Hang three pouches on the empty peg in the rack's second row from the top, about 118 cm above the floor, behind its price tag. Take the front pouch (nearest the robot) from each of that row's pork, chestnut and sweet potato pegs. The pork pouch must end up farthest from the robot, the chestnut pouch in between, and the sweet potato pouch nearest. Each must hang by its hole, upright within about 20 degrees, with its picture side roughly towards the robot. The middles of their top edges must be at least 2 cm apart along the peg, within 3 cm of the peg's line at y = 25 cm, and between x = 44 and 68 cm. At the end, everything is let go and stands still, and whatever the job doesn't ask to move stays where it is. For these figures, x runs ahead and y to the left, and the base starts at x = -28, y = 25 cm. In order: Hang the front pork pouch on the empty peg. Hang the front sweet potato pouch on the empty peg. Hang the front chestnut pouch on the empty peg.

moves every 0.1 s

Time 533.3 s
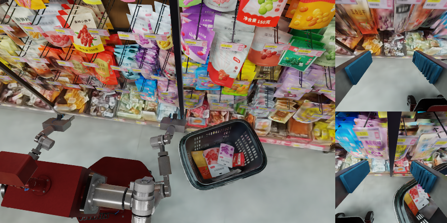C567 R486850390514570570598499481074e471808273 L297865403512569572599499485074e272812286 E500526

L498501500e499500499 B500500502
R503499501 L494499501501499499500e497500498
R503499501 L487500500503498499500e494499495
R502500500 L478501499504496499500e491499492
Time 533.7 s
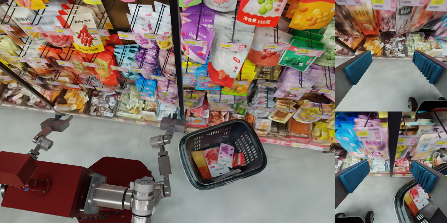C567 R486850390514570571598499481074e471808273 L292866404511567574599498487074e270811284 E500526

R502499500 L470502498504495498500e487498490
R502499501 L463500497506495498500e484497488
L456497495507495498500e481495485
L451493494508495498500e479493485
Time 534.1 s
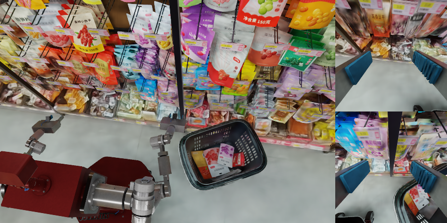C567 R486850390514570570598499481074e471808273 L273866404508560580600495494074e261809280 E500526

L447488493510494498500e477492484
L444482492511495499500e476490483
L442475491511496500500e475488483
L442467490513496499500e474485483
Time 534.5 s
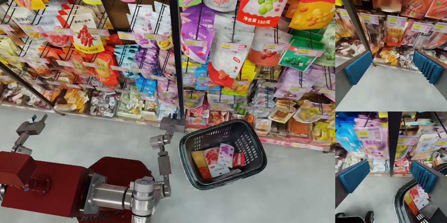C567 R486850390514570570598499481074e471808273 L248857404503546589600491501074e249804274 E500526

L444458490514498499500e473483484
L447450490515501501500e472481485
L452442490516502501500e473479486
L459435489516503499500e474478488
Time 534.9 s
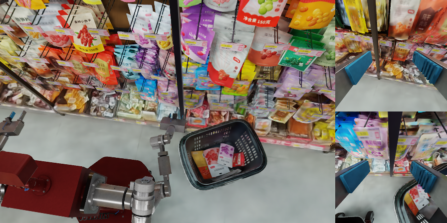C567 R486850390514570570598499481074e471808273 L224833402506524597599488497074e236795269 E500526

L468430490516506500500e476477490
L476426490516508500500e476477493
L485424489516510501500e478476494
L494424488516512501500e479476496
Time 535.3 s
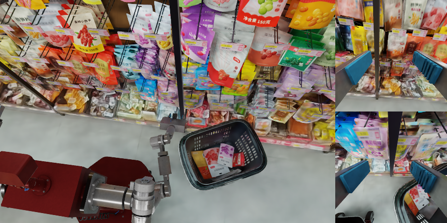C567 R486850390514570570598499481074e471808273 L215801398520500598597487480074e226785267 E500526

L502425487514513500500e481477498
L509429486513514501500e483478500
L515434485512515502500e484479502
L518440485511516501500e486481503
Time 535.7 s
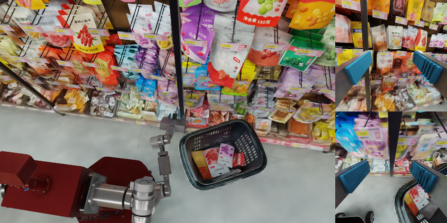C567 R486850390514570570598499481074e471808273 L218771391541481589590492457074e218775268 E500526

L520446484510515501500e488483504
L521453484508514501500e490485503
L520461484506513501500e492487503
L518468485505511501500e494489503
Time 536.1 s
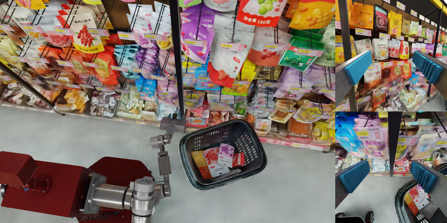C567 R486850390514570570598499481074e471808273 L226751383559472576579498439074e214768270 E500526

L515475488504509500500e495492502
L510484491503506500500e497495502
L506491495502503500500e498497501
L502497498e499499501
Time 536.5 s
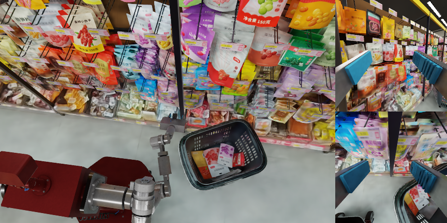C567 R486850390514570570598499481074e471808273 L229745379564470570574500433074e213766271 E500526

hold
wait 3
R498497502501500500500e500500499
R492489507505499500500e497501498
R483477514511498501500e494502495
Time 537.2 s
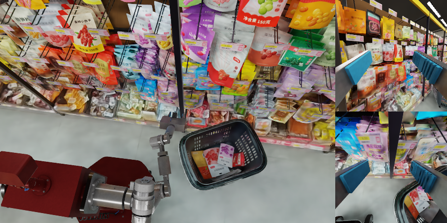C567 R485846393514565575598499482074e470809273 L229745379564469570574500432074e213766271 E500526

R472465519516496502500e491503494
R463454519520495503500e489503492
R454442517522493504500e487503491
R445432512524491505500e485503491
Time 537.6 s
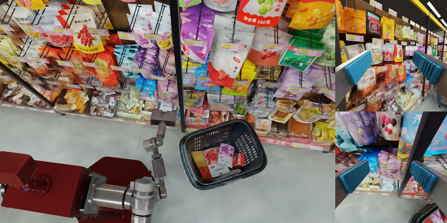C567 R469824403506538592599505491074e465810270 L229745379564469570574500432074e213766271 E500526

R438424503527489507500e484503489
R433420492527487507500e484502487
R432418481526485508500e484502489
R432418470526484508500e484501488
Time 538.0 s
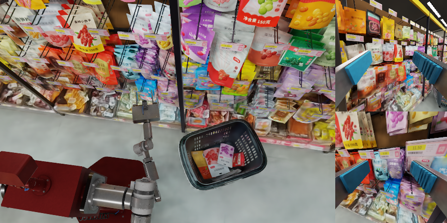C567 R439787403485496599598510515074e457810266 L229745379564469570574500432074e213766271 E500526

R435423460524484507500e483501488
R440430454522484505500e485500489
R448439452519484506500e487500491
R457450453515485506500e490499492
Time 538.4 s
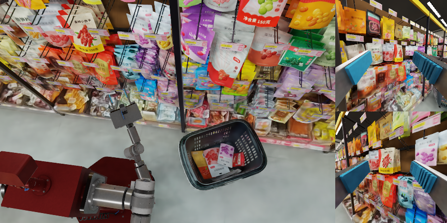C567 R412758387463464586591505541074e450810263 L229745379564469570574500432074e213766271 E500526

R466461458513488503500e490499492
R476473468510492501500e492499494
R487486482505495501500e496500497
R495496494e499500499
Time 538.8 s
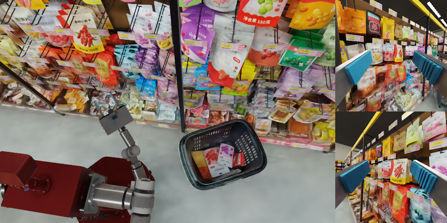C567 R401748377454453576586500552074e447810261 L229745379564469570574500432074e213766271 E500526

hold
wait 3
B505498498
B510497497
B514496495
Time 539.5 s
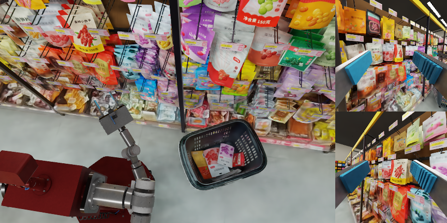C567 R401748378454453575585500552074e448810262 L229745380564469570574500432074e213766272 E500526

B517495495
B517494494
B517494494
B517494494
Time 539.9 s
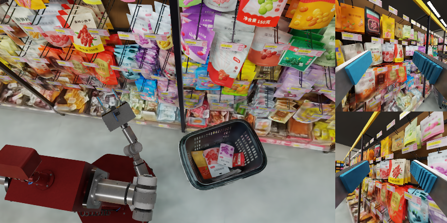C567 R405748382455453576586500551074e449810266 L233745387565469569573500431074e215766279 E500526

B517494494
B517494494
B517494494
B517494494
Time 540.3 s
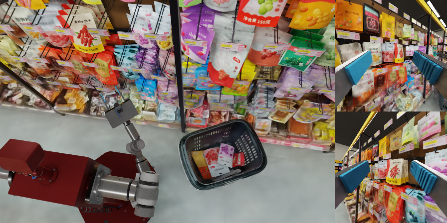C567 R408748386456453577587500550074e452810269 L236745393566469569572500431074e217766285 E500526

B517494494
B517494494
B518494494
B518494494
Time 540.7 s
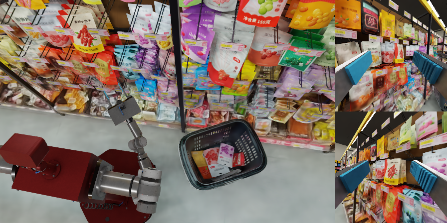C567 R412748390457453577587500549074e454810273 L240745399567469568571500430074e220766291 E500526

B518494494
B517494494
B517494494
B517494494
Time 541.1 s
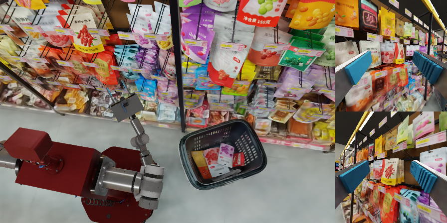C567 R415748394458453578588500548074e456810276 L244745405568469567570500429074e222766298 E500526

B517494495
B517494495
B517494494
B517494494
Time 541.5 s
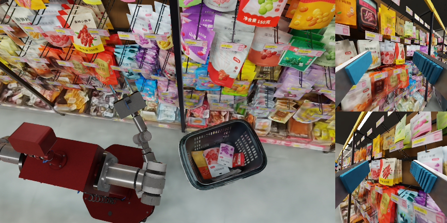C567 R419748398459453578589500547074e458810280 L247745411569469566569500428074e225766304 E500526

B517494494
B517494494
B517494494
B517494494
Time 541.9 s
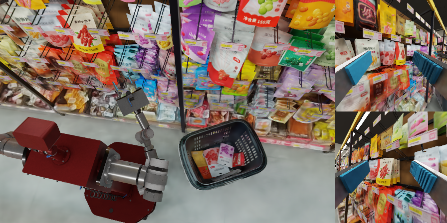C567 R423748401460453579589500545074e460810283 L251745417569469565568500427074e227766310 E500526

B518494494
B518494494
B518494494
B517494494
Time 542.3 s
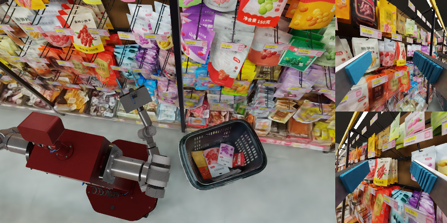C567 R426748405461453579590500544074e462810286 L255745423570469564567500426074e230766317 E500526

B517494494
B517494494
B517494494
B517494495
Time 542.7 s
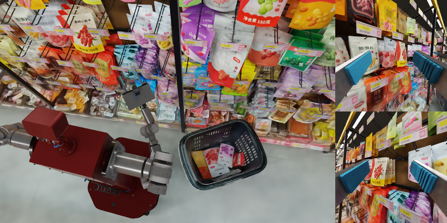C567 R430748409462453580590500543074e465810289 L259745429571469563567500425074e233766323 E500526

B517494494
B517494494
B517494494
B517494494
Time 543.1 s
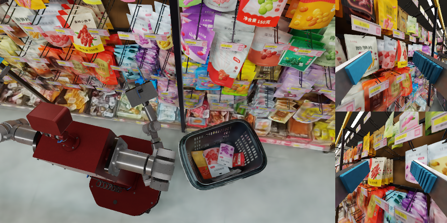C567 R434748413463453580591500542074e467810293 L263745435572469563566500425074e235766329 E500526

B517494494
B518494494
B518494494
B518494494
